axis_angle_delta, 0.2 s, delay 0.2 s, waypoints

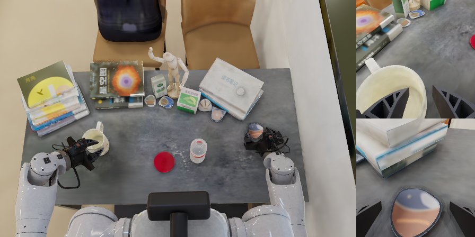R 407 -322 19, 81 14 -58, 17 -99 0, 86. L 331 316 113, 49 -51 -71, -77 -64 -7, 39. Camera 13 -9 1305, 34 1 -94, -1 -100 -2

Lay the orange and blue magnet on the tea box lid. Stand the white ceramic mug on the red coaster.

right position: 0.4 0.0 -0.3; rotation: 0.01 -0.98 -0.21 0.5; gripper: 8.4
left position: 0.1 -0.2 -0.4; rotation: -0.47 -0.76 -0.44 0.2; gripper: 3.8
